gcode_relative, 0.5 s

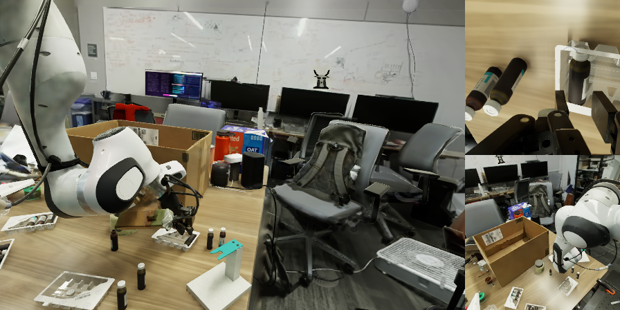R 574 -86 52, 40 -35 -85, 13 94 -33, 22. Camera 27 -302 449, 95 17 -27, 20 -97 9

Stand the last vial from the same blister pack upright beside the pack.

G91 G1 X-0.9 Y1.2 Z-3.5 A-1.4 B-0.5 C1.2 S22.6
